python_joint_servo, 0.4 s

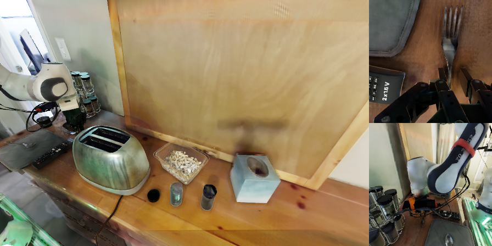R joints 0 5 23 -143 -1 146 96, 428 188 16, 0 1 -100, 94 33 0, 25. Camera 86 -565 546, 75 34 -57, 45 -89 5
arm.servo_j([0.002, 0.085, 0.406, -2.499, -0.017, 2.545, 1.676])
arm.gripper.move(0.025)

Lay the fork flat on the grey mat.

arm.servo_j([0.000, 0.075, 0.406, -2.516, -0.033, 2.553, 1.683])
